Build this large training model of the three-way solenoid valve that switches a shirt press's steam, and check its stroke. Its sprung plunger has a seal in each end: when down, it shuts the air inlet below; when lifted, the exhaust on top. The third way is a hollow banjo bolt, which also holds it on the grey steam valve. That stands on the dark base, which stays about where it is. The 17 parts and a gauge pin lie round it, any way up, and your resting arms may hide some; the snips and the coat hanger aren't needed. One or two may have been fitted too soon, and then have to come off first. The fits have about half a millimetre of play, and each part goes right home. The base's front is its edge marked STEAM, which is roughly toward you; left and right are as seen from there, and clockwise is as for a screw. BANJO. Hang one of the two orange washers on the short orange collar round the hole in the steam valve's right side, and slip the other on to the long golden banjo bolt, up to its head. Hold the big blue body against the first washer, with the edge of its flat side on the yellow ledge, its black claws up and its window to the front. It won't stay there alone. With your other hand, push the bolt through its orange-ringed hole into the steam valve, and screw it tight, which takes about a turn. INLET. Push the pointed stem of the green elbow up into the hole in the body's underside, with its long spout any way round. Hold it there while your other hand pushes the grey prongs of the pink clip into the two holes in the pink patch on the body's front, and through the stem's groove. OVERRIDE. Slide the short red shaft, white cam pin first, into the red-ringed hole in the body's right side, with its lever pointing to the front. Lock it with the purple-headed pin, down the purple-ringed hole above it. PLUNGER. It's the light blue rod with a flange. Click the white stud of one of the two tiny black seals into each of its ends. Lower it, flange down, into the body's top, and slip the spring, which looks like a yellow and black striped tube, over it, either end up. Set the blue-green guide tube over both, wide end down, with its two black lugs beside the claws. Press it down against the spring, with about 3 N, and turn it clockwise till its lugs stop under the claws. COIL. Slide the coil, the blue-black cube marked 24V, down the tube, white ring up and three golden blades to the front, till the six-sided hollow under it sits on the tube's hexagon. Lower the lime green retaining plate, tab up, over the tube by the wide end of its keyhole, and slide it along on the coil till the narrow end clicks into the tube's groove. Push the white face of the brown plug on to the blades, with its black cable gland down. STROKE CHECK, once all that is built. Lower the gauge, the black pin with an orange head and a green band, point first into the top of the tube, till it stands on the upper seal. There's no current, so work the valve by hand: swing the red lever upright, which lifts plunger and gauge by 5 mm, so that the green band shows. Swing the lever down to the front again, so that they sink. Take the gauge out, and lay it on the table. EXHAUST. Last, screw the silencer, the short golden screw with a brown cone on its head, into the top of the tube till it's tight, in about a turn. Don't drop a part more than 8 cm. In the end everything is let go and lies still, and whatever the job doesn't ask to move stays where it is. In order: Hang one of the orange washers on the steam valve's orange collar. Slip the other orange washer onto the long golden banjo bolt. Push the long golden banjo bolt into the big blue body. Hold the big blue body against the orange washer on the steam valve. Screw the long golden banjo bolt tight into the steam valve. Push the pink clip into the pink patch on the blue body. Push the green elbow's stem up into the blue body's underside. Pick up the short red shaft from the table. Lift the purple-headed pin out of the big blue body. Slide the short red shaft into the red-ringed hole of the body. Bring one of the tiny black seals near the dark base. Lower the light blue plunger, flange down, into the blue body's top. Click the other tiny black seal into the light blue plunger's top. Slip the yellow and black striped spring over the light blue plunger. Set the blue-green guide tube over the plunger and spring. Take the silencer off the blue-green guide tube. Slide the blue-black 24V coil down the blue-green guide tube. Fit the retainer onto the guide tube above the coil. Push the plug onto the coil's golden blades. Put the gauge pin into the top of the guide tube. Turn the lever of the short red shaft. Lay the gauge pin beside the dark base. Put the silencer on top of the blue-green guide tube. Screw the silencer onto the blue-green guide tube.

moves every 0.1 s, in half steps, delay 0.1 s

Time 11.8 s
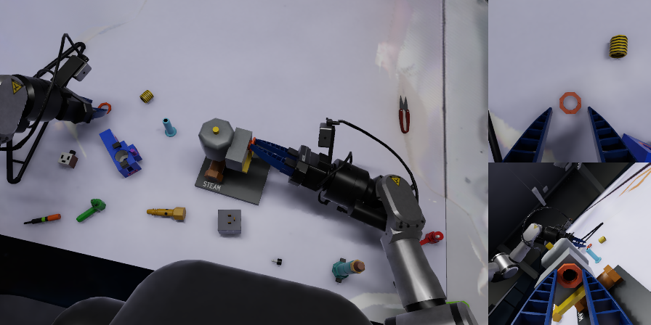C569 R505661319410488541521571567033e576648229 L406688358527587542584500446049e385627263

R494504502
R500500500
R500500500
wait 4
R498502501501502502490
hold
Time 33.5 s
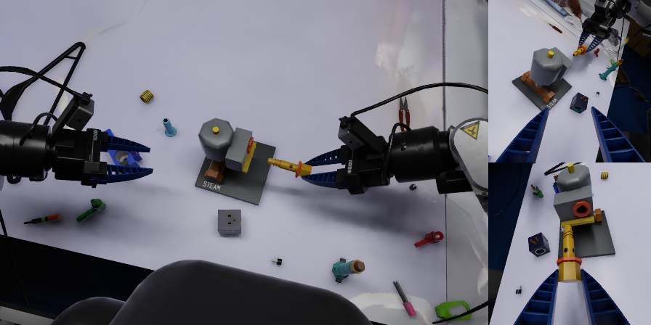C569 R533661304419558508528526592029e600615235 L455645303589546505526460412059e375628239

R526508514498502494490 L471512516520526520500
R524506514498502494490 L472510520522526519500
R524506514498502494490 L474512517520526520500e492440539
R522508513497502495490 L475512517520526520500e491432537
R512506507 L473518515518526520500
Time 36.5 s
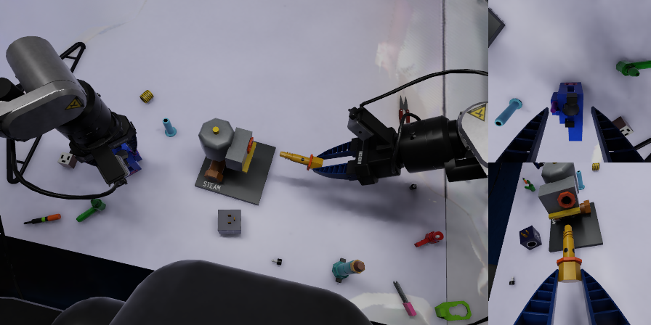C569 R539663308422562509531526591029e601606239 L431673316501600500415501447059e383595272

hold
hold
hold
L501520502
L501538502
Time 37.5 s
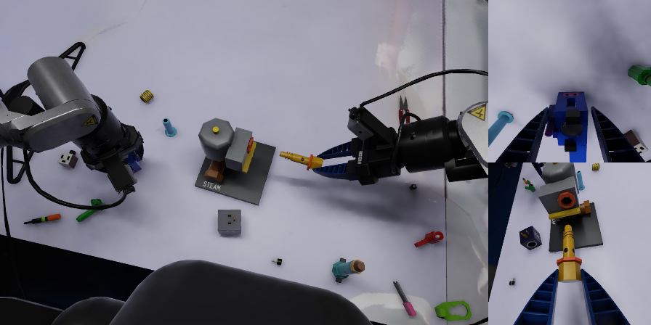C569 R539663308422562509531526591029e601606239 L432685316501600500415501447059e385598273

L498536501
L499526498
L498514499
L498506501498500501460
L498504501499500502460
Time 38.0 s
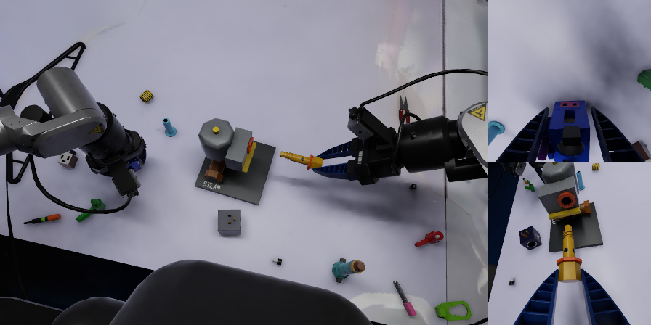C569 R539663308422562509531526591029e601606239 L432690316500600500415500447045e385600274

L499502498501500502460
L499502498500500500460
L499502498500500500460
L498502499500500500460
L503474489501502498490
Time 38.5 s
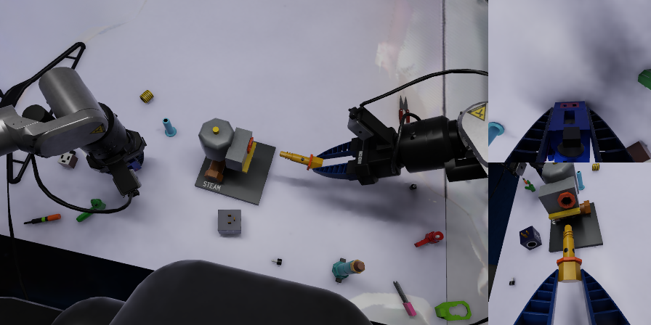C569 R539663308422562509531526591029e601606239 L432690317500600500415500447044e385599273

L509448479503506495490
L527424468508512492490
L540414456512516491490
L554412455514518490490
L562414459512518491490
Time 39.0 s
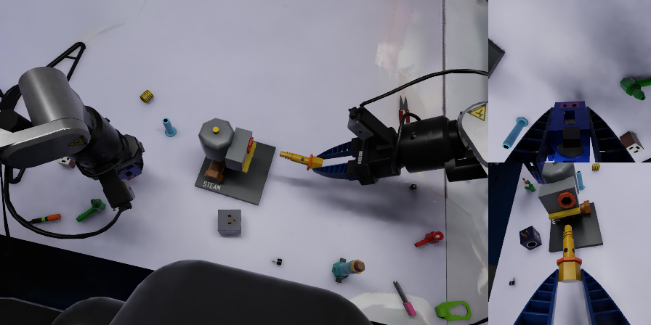C569 R539663308422562509531526591029e601606239 L439673306507600505411509456044e382591269

L569420463511520493490
L575422470511520495490
L586426473509520496490
L591430478510520497490e551482551
L583442485508520498490e554476548
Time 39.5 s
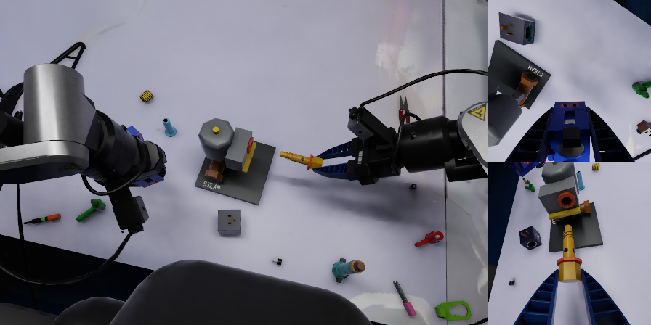C569 R539663308422562509531526591029e601606239 L459654297512599510405515472044e387586273

L568454491506518500490
L562462492504514501490
L540476496504508499490
L543476497504508499490e536472518
L559472495502512501490e554464525
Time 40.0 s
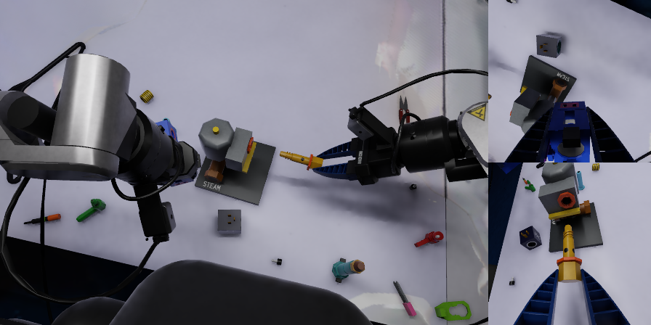C569 R539663308422562509531526591029e601606239 L473646295513598511403515483044e400582283

L569468496504516501490
L543480499502508501490
L545486499501510502490
L560486499501514504490e564470514
L572484498501518504490e573462512
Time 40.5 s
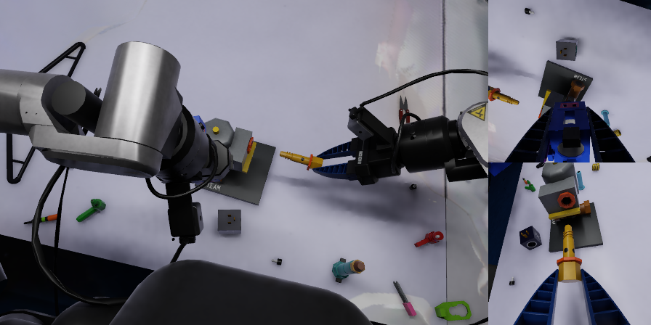C569 R539663308422562509531526591029e601606239 L488642293512599510401513495044e414578289

L544488503502510501490
L544502503499512504490
L559510505498518507490
L571512504498522507490e582482503
L553532507496522509490e568486501
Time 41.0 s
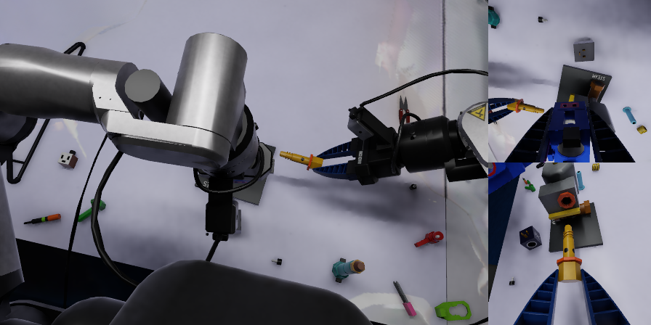C569 R539663308422562509531526591029e601606239 L502643294509599507401508511044e430575292

L536550511496520509490
L527556509494518510490
L516532506497510505490
L501526504497506503490e513486495
L495530505497508503490e509482494
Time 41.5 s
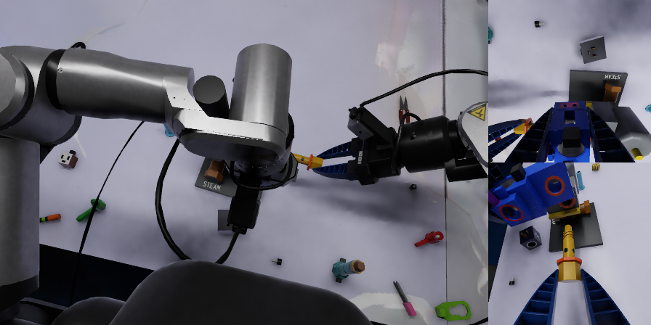C569 R539663308422562509531526591029e601606239 L509654295504600502403503525044e441577292

L490528511501504504490
L495524505499504502490
L496520501
L497516503499502502490e507490496
L499512502e509486494
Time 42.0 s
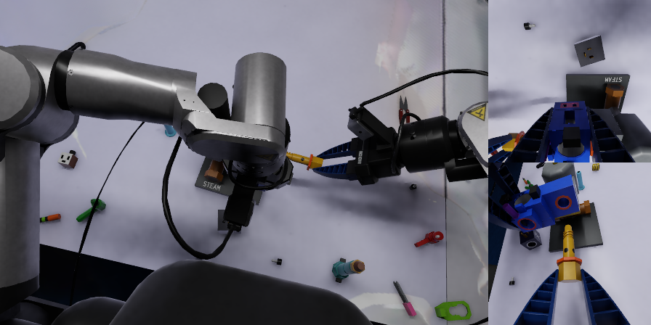C569 R539663308422562509531526591029e601606239 L507660296501600500404501528044e442576292

L499508504502504501490
L499510502
L498510501500504500490
L498510501
L500506500
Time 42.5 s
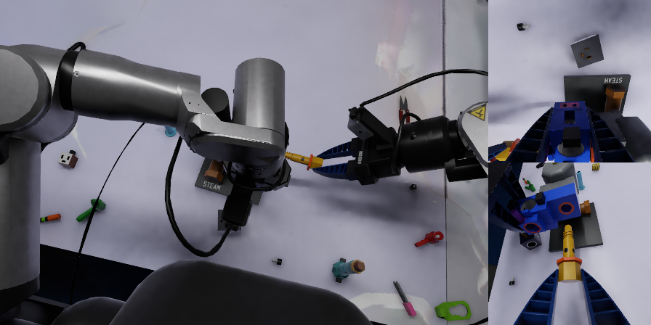C569 R539663308422562509531526591029e601606239 L506663297500600500405500530044e443575292

Le505492497
Le505490497
hold
hold
hold
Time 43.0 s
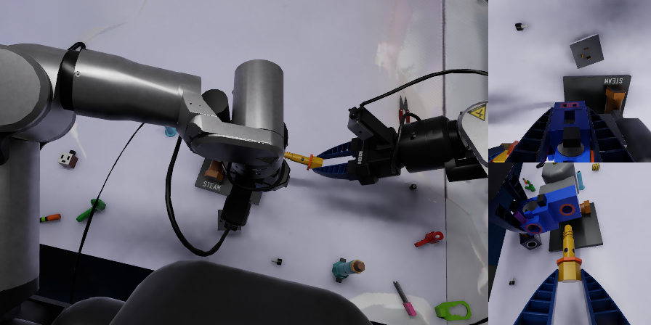C569 R539663308422562509531526591029e601606239 L506663297500600500405500530044e443575292

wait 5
L496502499498502501490
L492506500
L492506500
L492506502500502500490
L492508502
L492508502
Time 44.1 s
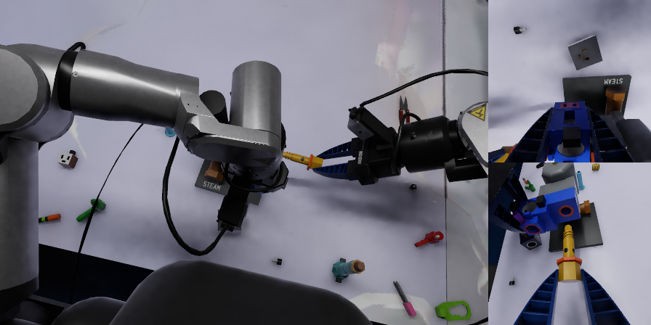C569 R539663308422562509531526591029e601606239 L505664297500600500406500533044e442575292

L494508502
L495506503
L497506503
L497504503
L497502503
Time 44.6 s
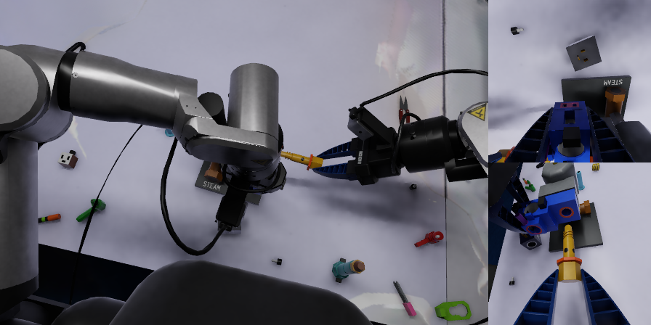C569 R539663308422562509531526591029e601606239 L504665297500600500405500532044e442575292

L497502503
L497502503
hold
hold
L500500500
hold
hold
hold
L500500500
L498500501
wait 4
R494500502
R488500503
R486500504
R484502502
R484502502
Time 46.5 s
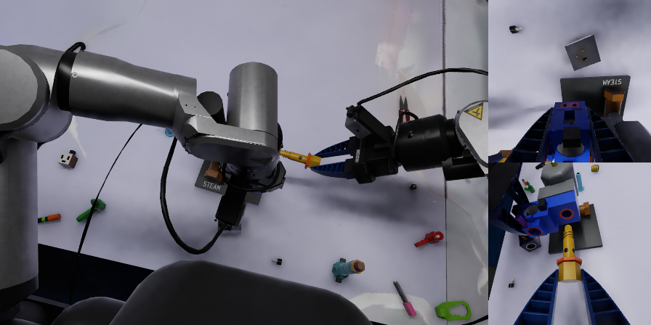C569 R537663309422562509532526591029e600606240 L504665297500600500405500532044e441575292

R484502502
R484502502
R484502502
R484502502
R484502502
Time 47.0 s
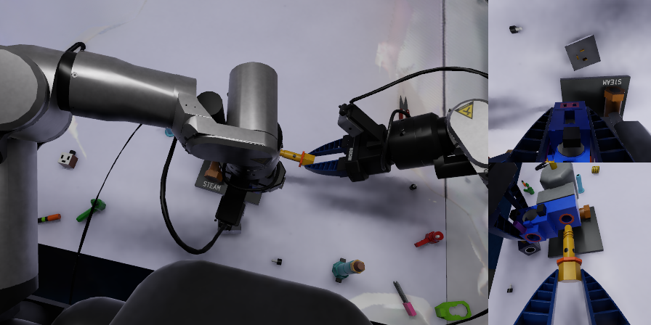C569 R534663310422562509531526591029e599606241 L504665297500600500405500532044e441575292

R484502502
R484502502
R486502502
R488500501
R488500501
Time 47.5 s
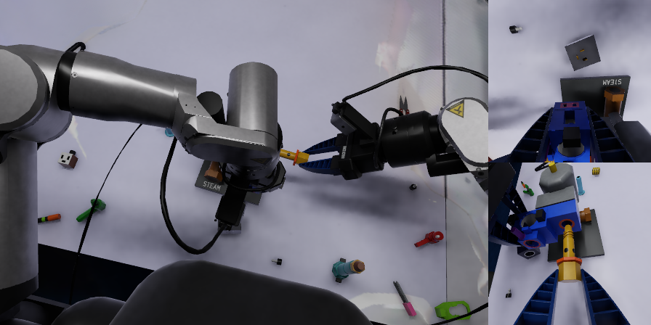C569 R532663311422562509531526591029e599606242 L504665297500600500405500532044e441575292

R488502501
R486502502
R484502502
R488502501
R488502501
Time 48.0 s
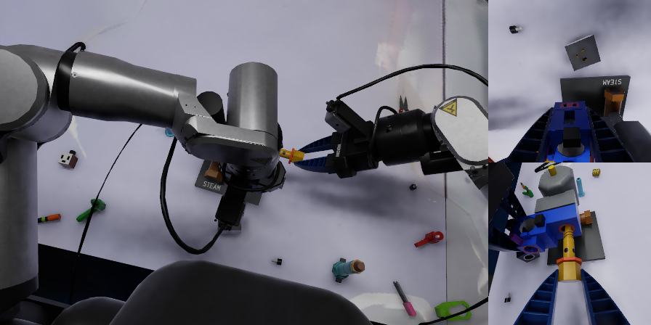C569 R529663312422562509531526591029e598606243 L504665297500600500405500532044e441575292

R486502502
R486500502
R486500502
R482502503
R500500500
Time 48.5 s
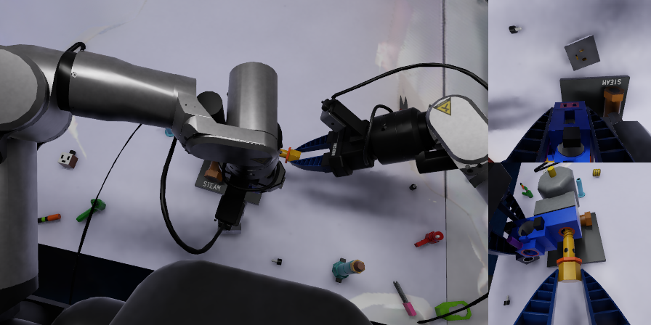C569 R528663312422562509532526591029e597606244 L504665297500600500405500532044e441575292

R500500500500500500490
hold
hold
hold
hold
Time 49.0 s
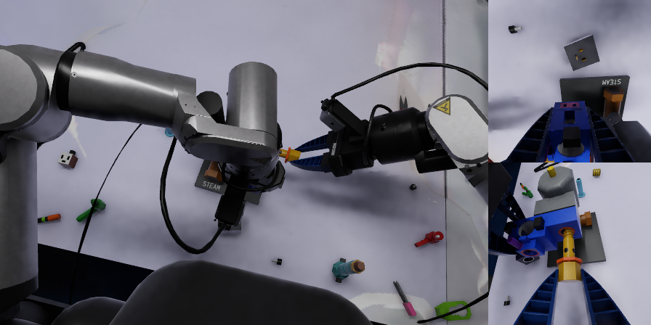C569 R528663312422562509531526591029e597606244 L504665297500600500405500532044e441575292

R499500498500498500490
R494500500
R488500501
R482500503
R500500500
R500500500500500500490
hold
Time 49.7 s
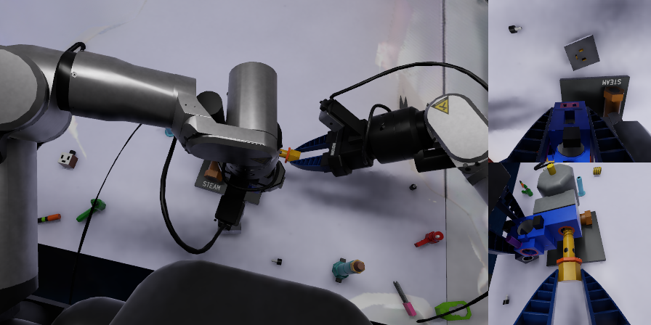C569 R528664312423563508531526591029e597606245 L504665297500600500405500532044e441575292

hold
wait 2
R500498500
R501496498499498498490
R496498499
R490498501
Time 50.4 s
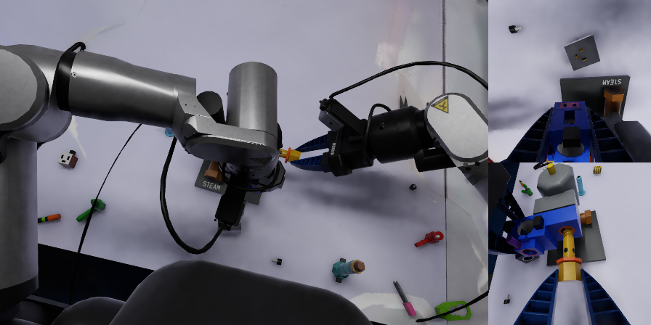C569 R528663312423564508531526591029e597606245 L504665297500600500405500532044e441575292

R488500501
R500500500
hold
hold
hold
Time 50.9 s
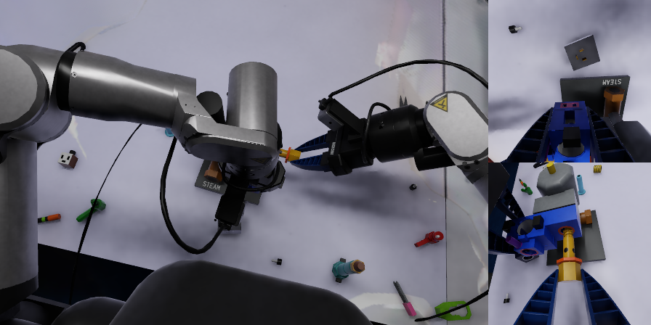C569 R528663312424564508531526591029e596606245 L504665297500600500405500532044e441575292

hold
R499498498499500498490
R501498498
R496498499
R490500503
R488500503
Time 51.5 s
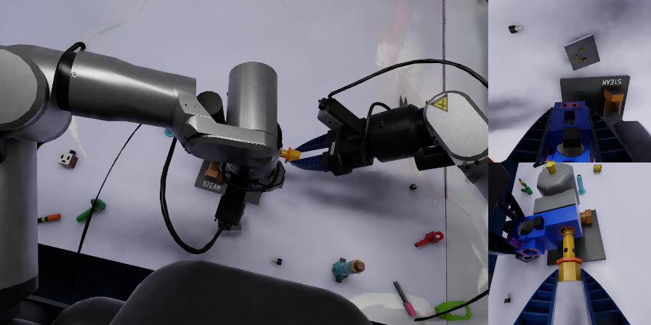C569 R528663312424565508532526591029e597605245 L504665297500600500405500532044e441575292

R500500500
hold
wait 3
R499500498
R501500498
R496500499
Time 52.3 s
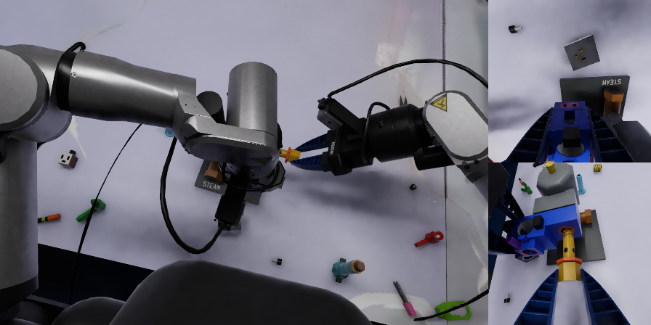C569 R528663312424565508531526591029e596605245 L504665297500600500405500532044e441575292

R490500501
R486500504
R500500500
hold
hold
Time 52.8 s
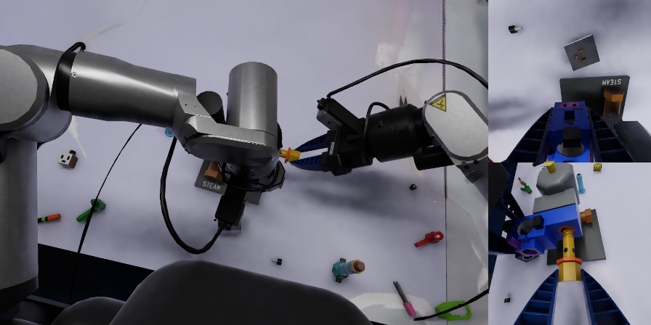C569 R528663312424565508531526591029e596605245 L504665297500600500405500532044e441575292

hold
hold
R501498498
R505500497
R505502497
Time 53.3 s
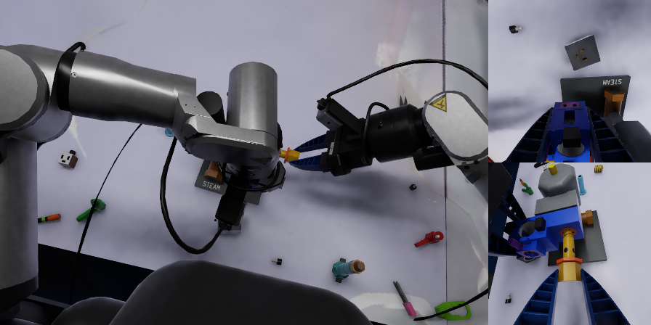C569 R527663312424564507531526591029e597605245 L504665297500600500405500532044e441575292

R504502499
R504502499
R504502499
R504502499
R504502499
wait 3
R500502500499500498490
R498502501
R492500502
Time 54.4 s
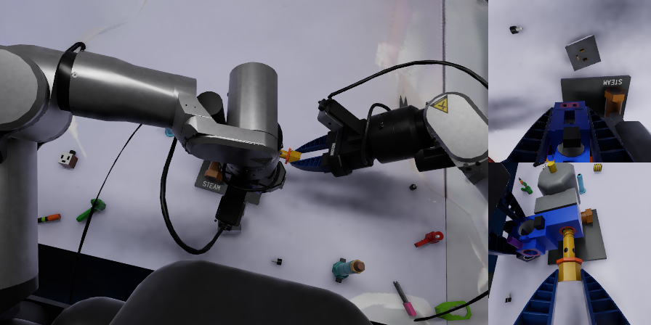C569 R528663312424565508532526591029e597605245 L504665297500600500405500533044e441575292

R490500503
R486500504
R487500505
R485500506
R485500506
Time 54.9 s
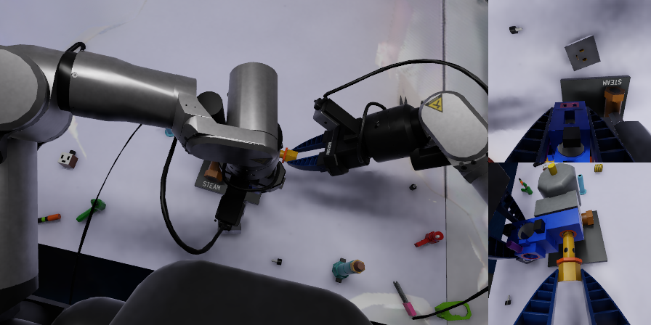C569 R525663312424565508532526591029e596605246 L504665297500600500405500533044e441575292

R487500505
R487500505
R485500506
R485500506
R485500506
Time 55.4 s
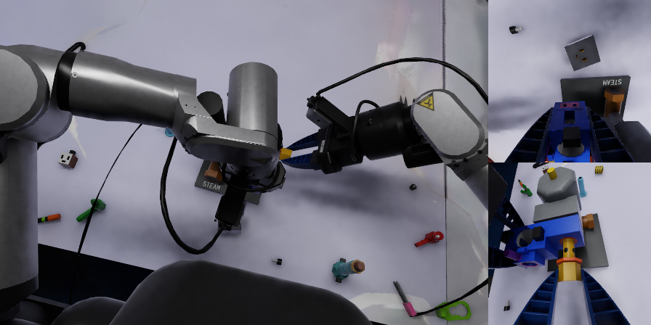C569 R523663313424565508532526591029e595605247 L504665297500600500405500532044e441575292

R485500506
R485500506
R485500506
R485500506
R489500505
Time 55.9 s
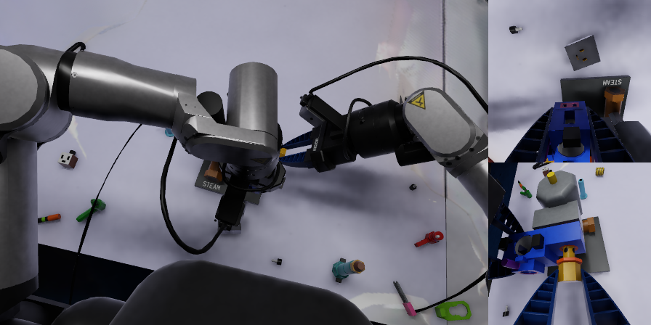C569 R520663314425565507531526591029e594606248 L504665297500600500405500532044e441575292

R500500500
R500500500
hold
hold
hold
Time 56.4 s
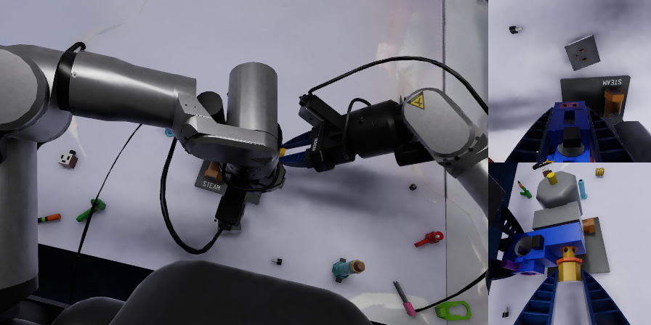C569 R520663314424565508532526591029e594606248 L504665297500600500405500532044e441575292

R496500501
R493500504
R491500504
R491500504
R491500504
R491500504
R491500504
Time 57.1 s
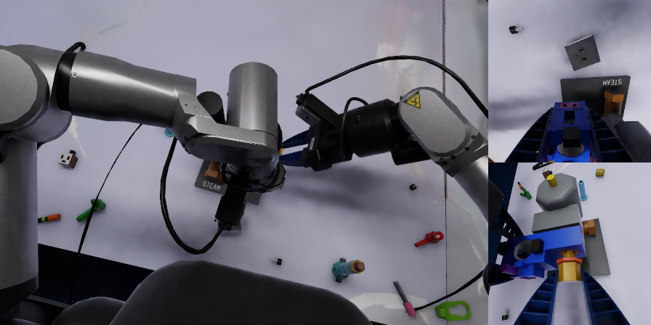C569 R518663315424565508531526591029e593606249 L504665297500600500405500532044e441575292

R491500504500498500490
R493500504
R500500500
hold
hold
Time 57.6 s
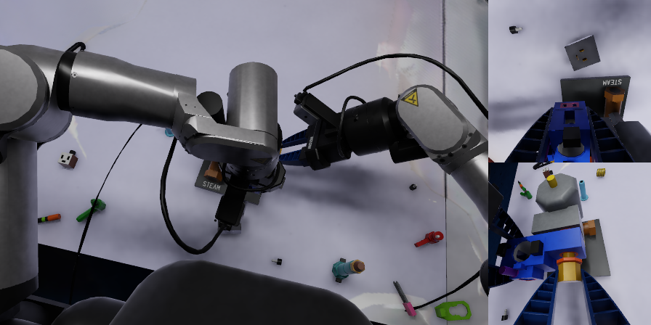C569 R518663315424565507531526592029e592606250 L504665297500600500405500532044e441575292

hold
hold
R500500500500500500518
R500500500500500500517
R500500500500500500514
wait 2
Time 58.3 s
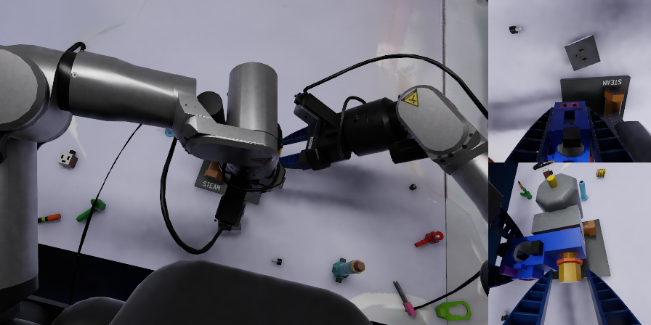C569 R518663315424565507531526592045e593606250 L504665297500600500405500532044e441575292

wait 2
R508492500
R516486500
R527476499
R533470500503500503500
R525480502510500516500
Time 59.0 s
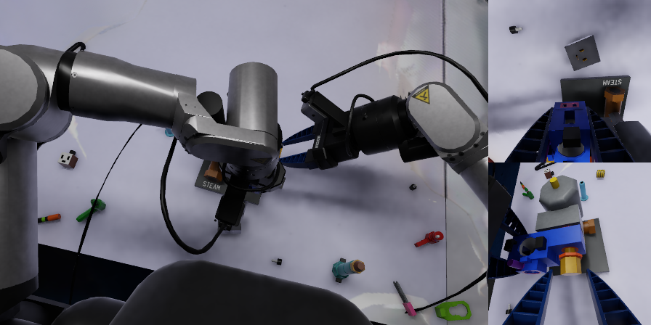C569 R522659314424564507530526592045e594606247 L504665297500600500405500532044e441575292

R515494502516502523500
R512506497515504525491
R507506496517502526491
R507512496517504525495
R505512497515504525500
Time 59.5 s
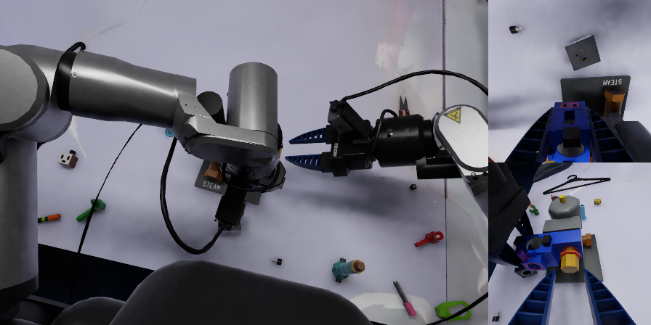C569 R525658314411543517526516595037e598613240 L504665297500600500405500532044e441575292

R501508498552484507500
R502506499586468488500
R498498501594462481500
R498498499596462479500
R496498499596462481500e486540485
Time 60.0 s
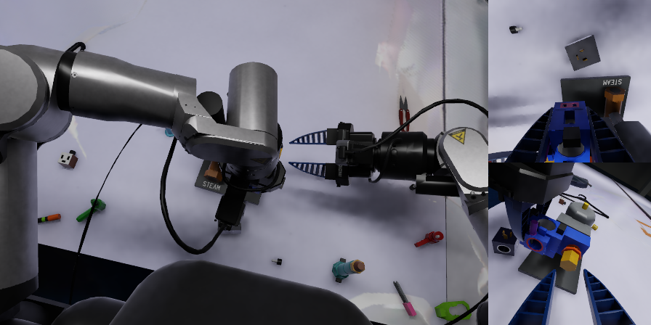C569 R525659314409537520496446584037e597622235 L504665297500600500405500532044e441575292

R498498499594462481500e482544488
R496496501595462483500
R498496501596462481500
R498504499563482502500
R498510499529500523500
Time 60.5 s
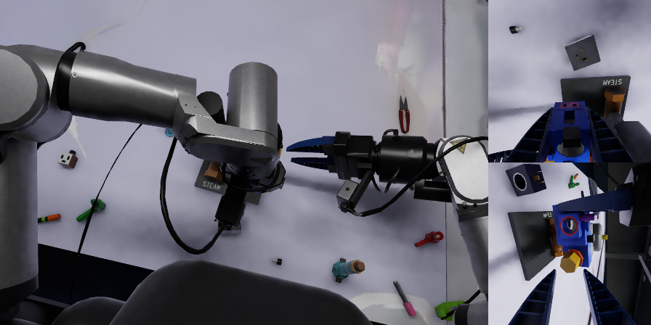C569 R525659314408532521469405510037e593631232 L504665297500600500405500532044e441575292

R499518496518506530500
R498514499520508530500
R498510501511506518500
R494506502508504514500
R491498504513504519500
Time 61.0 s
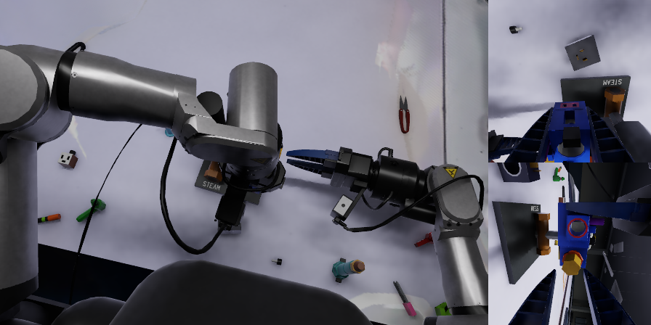C569 R524661314405509528489401496037e587641228 L504665297500600500405500532044e441575292

R488504501511504520500
R492504502505504511500
hold
Re507494502
Re507492502
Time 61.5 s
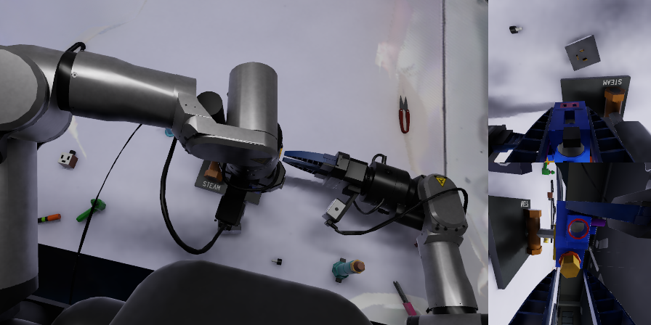C569 R522661314405499531499400491037e583645228 L504665297500600500405500532044e441575292

hold
hold
hold
hold
R490498503
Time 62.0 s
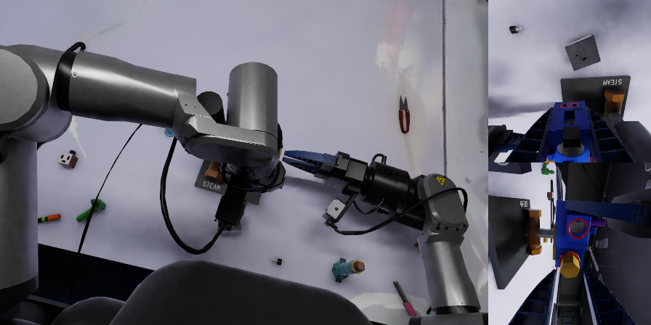C569 R522662314405499531498400491037e583644228 L504665297500600500405500532044e441575292

R485498504
R484498502498498501500
R484502502
R485502504
R486502504
